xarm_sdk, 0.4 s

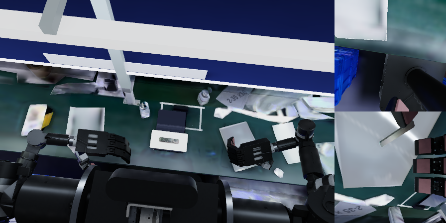R 332 -396 49, -50 28 -82, 45 89 3, 46, tips -24 92 160, -29 138 165, -34 160 142, -32 179 115. L 187 295 162, -79 -47 -39, -60 48 64, 117, tips -33 -93 162, 55 -217 211, 50 -243 185, 42 -260 153. Camera 22 -24 1405, 34 2 -94, 11 -99 2
right.set_servo_cartesian([331.6, -396.4, 48.5, 177.6, -34.9, 154.9])
right.set_gripper_position(335)
right.move_thumb(-23.7, 92.4, 159.6)
right.move_index(-28.7, 137.8, 165.3)
right.move_middle(-34.2, 160.1, 142.1)
right.move_ring(-32.2, 179.0, 115.3)
left.set_servo_cartesian([186.6, 294.8, 162.3, 121.4, -41.5, -81.4])
left.set_gripper_position(816)
left.move_thumb(-32.6, -92.7, 162.3)
left.move_index(55.0, -217.1, 210.9)
left.move_middle(49.9, -242.6, 184.8)
left.move_ring(42.1, -260.0, 153.0)

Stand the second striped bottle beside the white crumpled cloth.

right.set_servo_cartesian([331.8, -397.5, 70.2, 177.5, -34.8, 154.7])
right.set_gripper_position(331)
right.move_thumb(-23.1, 92.7, 159.3)
left.set_servo_cartesian([186.7, 294.5, 162.4, 121.4, -41.5, -81.4])
left.set_gripper_position(814)
left.move_thumb(-32.5, -92.8, 162.1)
left.move_index(55.5, -217.3, 210.9)
left.move_middle(49.7, -242.5, 184.8)
